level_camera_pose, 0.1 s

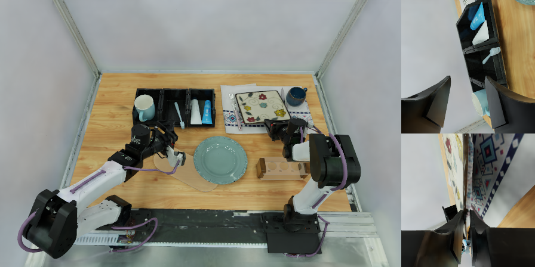R 283 883 573, -9 48 87, 5 88 -47, 8. L -116 781 479, 66 41 63, -24 91 -34, 55. Camera 947, -1 86 51, 100 1 0
R571721393491548587505588453008 L471695370566541563476591466055

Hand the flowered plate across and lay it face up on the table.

R571707395490535593504594465000 L473685373569529566481596478055
